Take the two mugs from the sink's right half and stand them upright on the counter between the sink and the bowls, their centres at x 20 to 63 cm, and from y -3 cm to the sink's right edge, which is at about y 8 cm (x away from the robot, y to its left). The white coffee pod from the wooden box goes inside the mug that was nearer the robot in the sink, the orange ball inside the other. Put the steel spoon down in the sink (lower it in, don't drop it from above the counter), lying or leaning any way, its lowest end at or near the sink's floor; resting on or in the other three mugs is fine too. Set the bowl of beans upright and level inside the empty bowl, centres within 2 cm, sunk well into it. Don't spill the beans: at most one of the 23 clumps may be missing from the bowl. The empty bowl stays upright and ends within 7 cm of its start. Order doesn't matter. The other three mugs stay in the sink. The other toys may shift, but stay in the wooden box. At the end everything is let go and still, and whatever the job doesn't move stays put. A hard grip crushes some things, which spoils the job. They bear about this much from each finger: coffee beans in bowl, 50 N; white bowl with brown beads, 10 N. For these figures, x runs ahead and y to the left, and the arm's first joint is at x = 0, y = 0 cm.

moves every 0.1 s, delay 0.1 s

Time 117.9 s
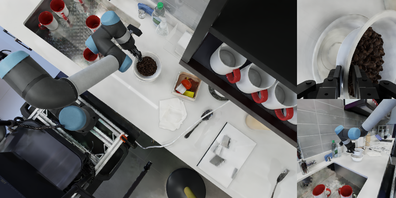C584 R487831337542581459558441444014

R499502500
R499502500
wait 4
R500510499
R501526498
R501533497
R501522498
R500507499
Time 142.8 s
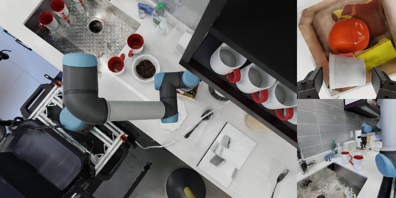C584 R544840299500600500574500433058

hold
hold
hold
hold
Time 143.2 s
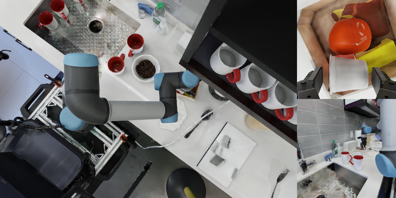C584 R544840299500600500574500433058

R500500500500501500460
R500500500500501500460
R500500500500501500460
R500500500500500500460
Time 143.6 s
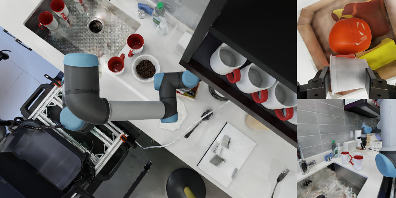C584 R544840299500600500574500432036

R500500500500500500464
R500500500500500500464
R500500500500500500464
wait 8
R500490500
R500471500
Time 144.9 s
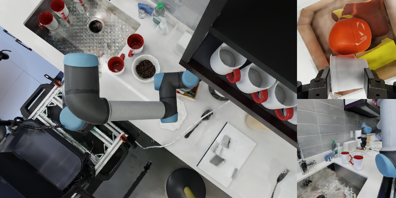C584 R544840299500600500574500432036

R500462500
R501472500
R501488500
R501496500
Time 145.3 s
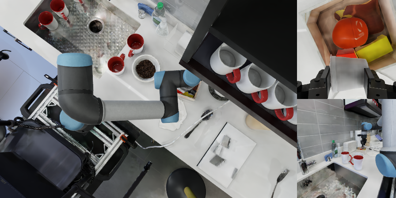C584 R543831299499600500574500432036

R501496500
R501496500
R501496500
R501497500
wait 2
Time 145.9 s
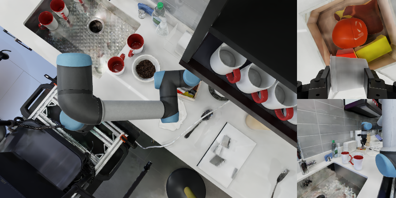C584 R544831299500600500574500432036

R491496507
R467487527
R431477551
R395470567
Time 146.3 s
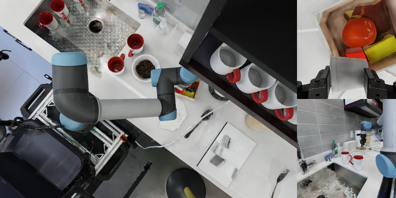C584 R533827308500600500574500432036

R369471567
R409483541
R404489530
R396494522
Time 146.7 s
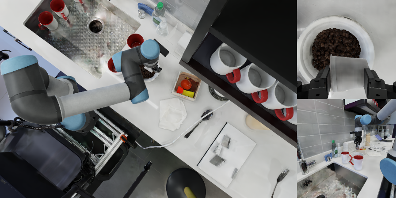C584 R498819325500600500574500432036

R367495521
R395501507
R433504500
R470503499
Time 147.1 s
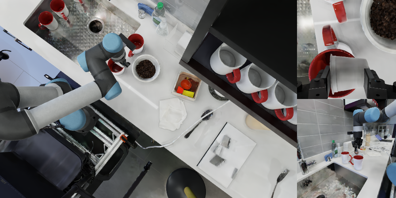C584 R458818330500600500574500432036

R492502500
R499502499
R499502499
hold
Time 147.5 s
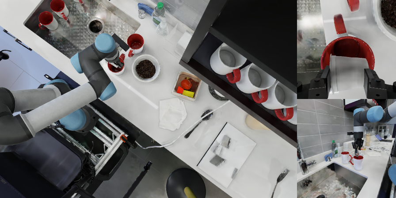C584 R456818330500600500574500432036

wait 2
R501512500
R501531500
R500539500
R499526500
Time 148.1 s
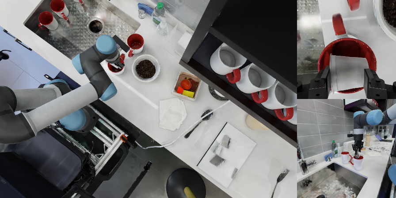C584 R456826330500600500574500432036

R500508500
hold
hold
hold
R501494500500500500535
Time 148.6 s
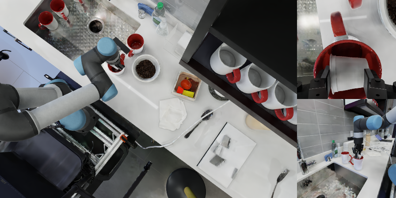C584 R456828330500600500574500432036

R501488500500500500535
R501483500500500500535
R500482501501500500526
R501488501501500500513
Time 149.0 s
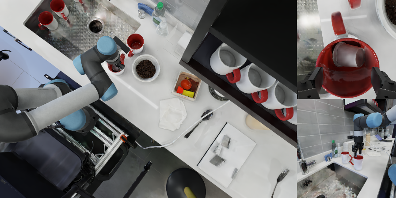C584 R456824330499600499573500432070

R501494501
hold
hold
hold
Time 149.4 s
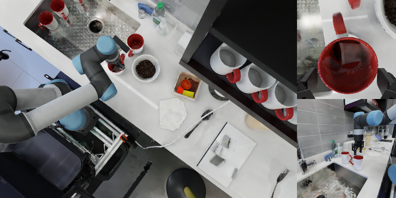C584 R456823330499600500573501432071

hold
R508498501
R528495504500499501500
R557493506500498502500
R587494505501497503500
R611500498502496504500
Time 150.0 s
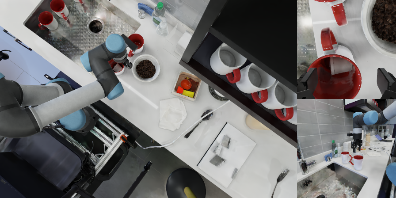C584 R473820332498600500575502434071

R629508487502496505500
R637518473503495505500
R635528459504496505500
R623535448504496504500
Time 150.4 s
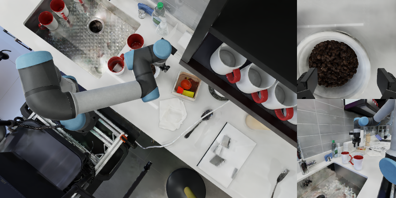C584 R520825324492600504578509438071

R604538445504497504500
R578534450503497503500
R548525466503498502500
R521513484
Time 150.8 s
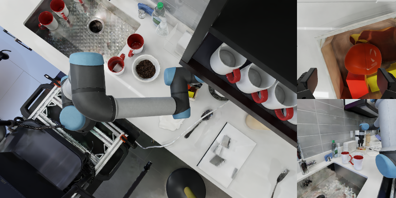C584 R552836306489599508580514441071

R505505496
R500502500
R499502500
R499502500
R499502500
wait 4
R499513502
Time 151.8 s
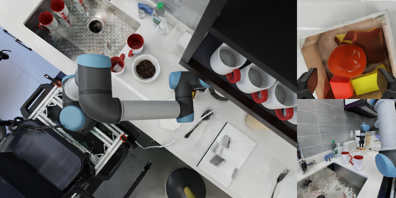C584 R553837305489599509580514442071

R497536506
R496545508
R497530506
R499509502
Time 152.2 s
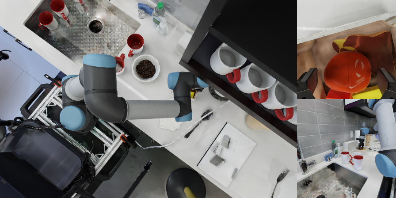C584 R552849307488599509580515442071

hold
hold
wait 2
R500500501500501500460
R500500501500500500460
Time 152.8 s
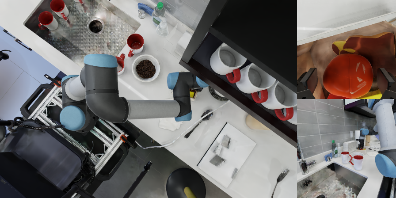C584 R552849307488599509580515442068

R500500501500500500460
R500500500500500500460
R500500500499500500460
R500500500499500500460
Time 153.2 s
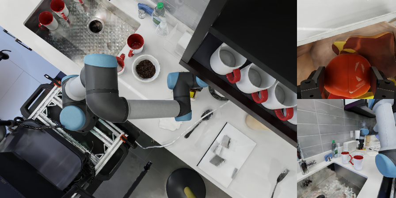C584 R552849307488599509580515441052

R500500500500500500460
hold
hold
hold
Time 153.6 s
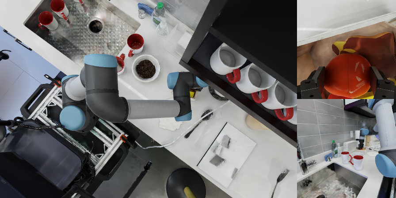C584 R552849307488599509580515441052

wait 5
R501482500
R501450500
R500435500
R500454500
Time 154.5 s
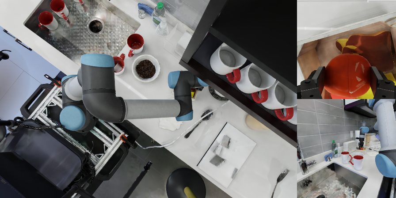C584 R552837307488599509580515441052

R501482500
R502496500
R501496500
R501497500
R501497500
R501498500
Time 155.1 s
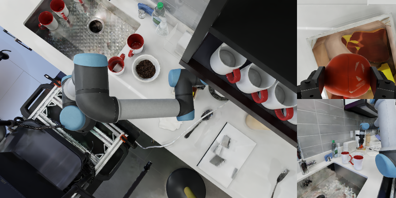C584 R552833307488599509580515441052

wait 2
R494495509499500499490
R475487534498500498490
R446476566496500497490
R417468589496500497490
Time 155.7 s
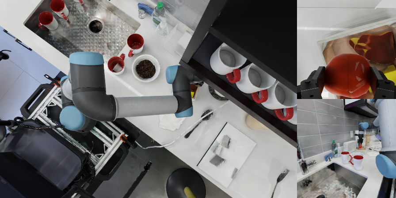C584 R544829318490599506580512441052

R396465595495500496490
R384466586496500495490
R386471569497500494490
R403478548499501495490
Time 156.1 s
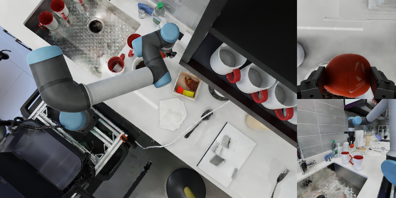C584 R511818346495600501581505441052

R435487528500501497490
R469495511
R492500502
hold
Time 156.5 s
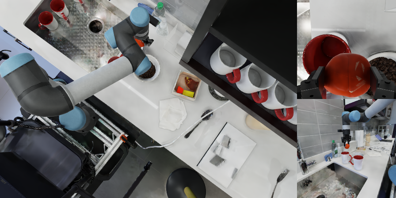C584 R489813356499600501581502441052

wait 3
R493507506
R479516516499500499490
R473520520
R481514513
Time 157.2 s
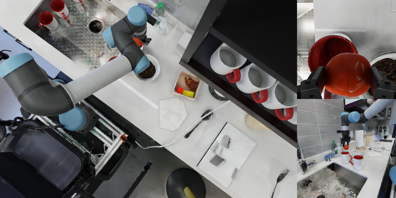C584 R484817360500600501581500441052

R494506504
R499502500
R499502500
hold
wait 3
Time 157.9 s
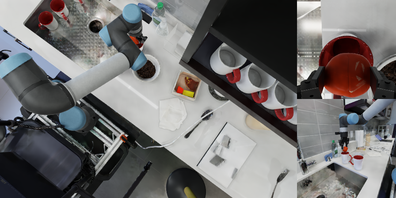C584 R482818361500600500581500441052

R500511501
R500531503
R500540503
R500527502
R500508500
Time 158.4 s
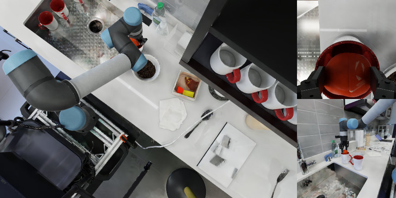C584 R482829362500600500581500441052

hold
hold
hold
R500493500500500500514
R500487500500500500510
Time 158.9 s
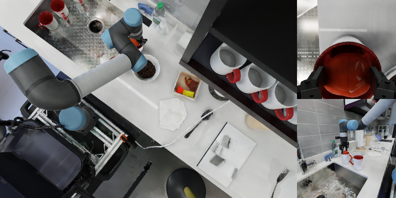C584 R482829362499600500581501441052

R500482501500500500510
R501481501
R501487501
R501492500
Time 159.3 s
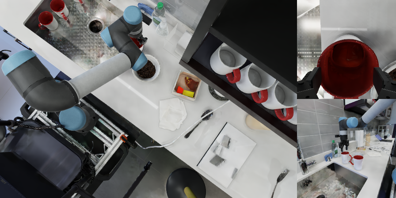C584 R482824362499600500581501441062

R501497500
R501497500
R501497500
R501497500
R501498500
hold
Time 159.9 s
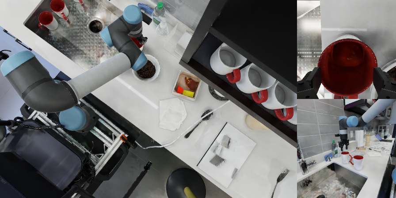C584 R482823362499600500581501441062

hold
R500494499500500499460
R500488497500500499460
R499483496500500500461
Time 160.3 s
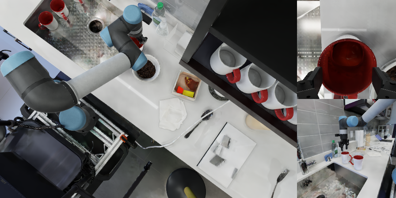C584 R482821362500600500581500441043

R499483495500500500477
R500489497500500500493
R500495498
hold
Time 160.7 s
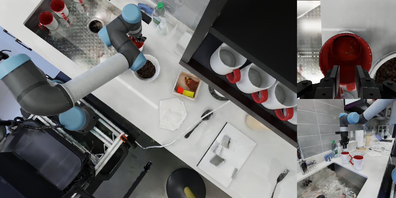C584 R482817360500600500580500441020

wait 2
R504500498
R516500493500499501500
R534499485500498502500
R552499475500498504500
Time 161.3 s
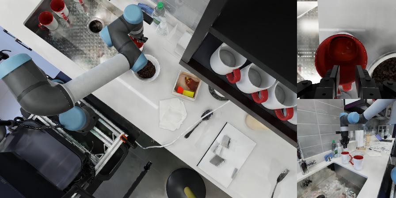C584 R487816358499600500581501441020

R567498463500498505500
R579499450501497506500
R586499437502497506500
R590500424503497506500
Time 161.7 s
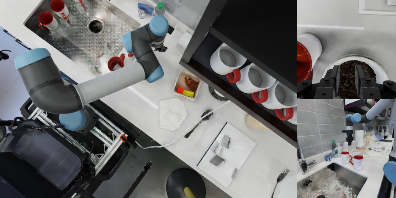C584 R513815342493600501583506444020

R589500410504497506500
R585501397505496505500
R576501387507496505500
R566502382508497504500
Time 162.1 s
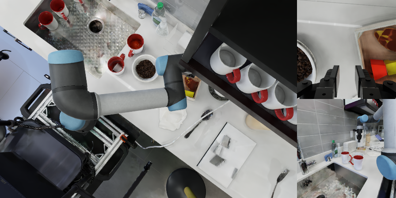C584 R544814306487599507584515448020

R555503379508497503500
R543504381508498502500
R531504387508498501500
R520504399507499500500
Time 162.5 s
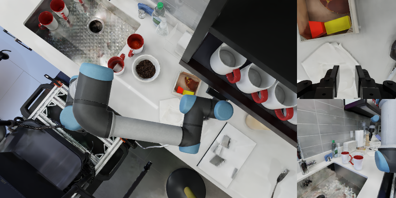C584 R561814263484597516585522452020

R512504416506498500500
R506504436505499500500
R503504461503499500500
R501504483
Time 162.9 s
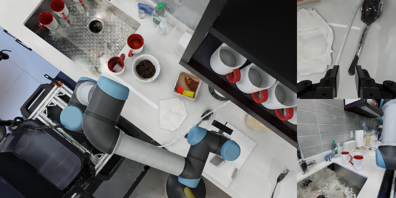C584 R564814238485596522586524455020

R501503496
R501503500
R501503500
R500504500
R500504500
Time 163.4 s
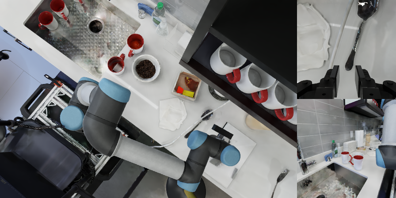C584 R564814237485596522586524455020

R500503500
hold
R504503502502499501500
R515510507505497503500
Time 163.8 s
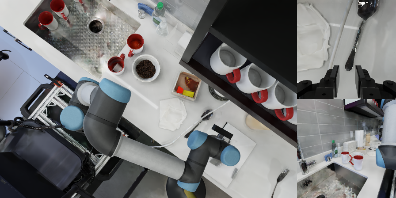C584 R564815237484596522586525455020

R530521515509494505500
R541533523512492507500
R546542530515491509500
R545549536516490510500
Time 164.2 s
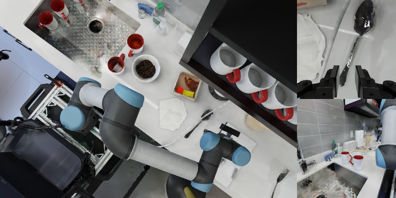C584 R577825244474591533587537467020

R540552539516491510500
R531550538515492509500
R521542532512495507500
R512529522508496505500
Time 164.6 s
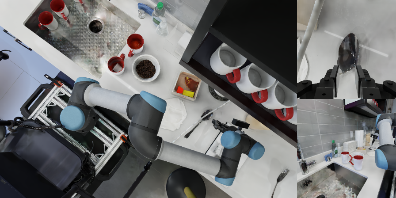C584 R589842257461580546584551484020

R505514511504498502500
R501503503
hold
hold
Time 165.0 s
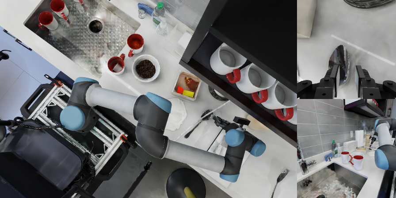C584 R590846259458577548584553487020

R500498500
R500498500
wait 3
R497506504
R489520512
R485525516
R489516511
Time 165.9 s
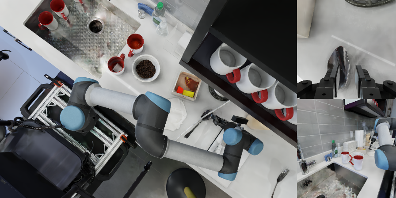C584 R587852262458577548584553487020

R497504504
hold
hold
hold
R501499500499501500480
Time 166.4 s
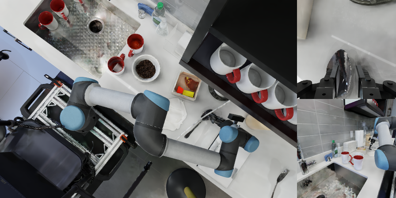C584 R586853263458577548584553487020

R501499500499501500480
R500500500500500500482
R500500500500500500494
R500500500500500500494
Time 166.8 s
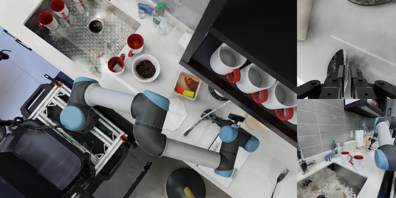C584 R586853263459577548584553487006

R500501500500500500494
hold
hold
hold
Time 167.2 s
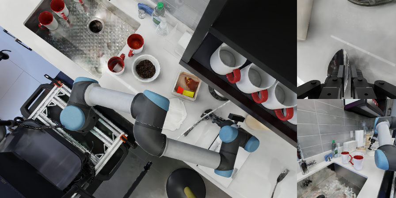C584 R587853263459577548584553486006

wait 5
R498489493498499498494
R492460473495495492494
R481422449490490484494
R468394432485487479494
